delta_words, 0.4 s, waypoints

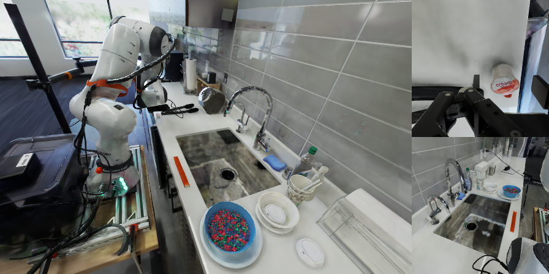R -324 602 1144, -10 91 40, -97 0 -25, 64. Camera 634, 4 57 82, 100 -7 0

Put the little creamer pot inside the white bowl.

R left 2 down 8 away 9 tipaway 1 ccw 1 close 1
